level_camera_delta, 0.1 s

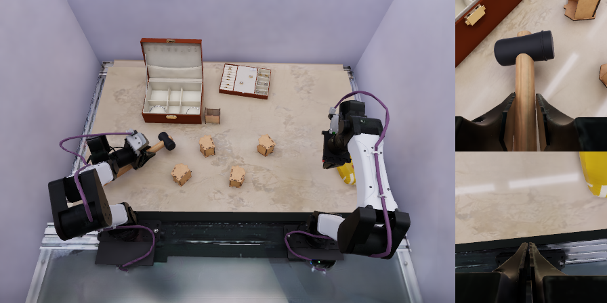R 326 802 382, 2 97 24, 99 1 -12, 2. L -259 902 477, 70 37 62, 61 15 -78, 23. Camera 960, 2 88 47, 100 -2 0

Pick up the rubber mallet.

R500500500500500500499 L499503499499499501477
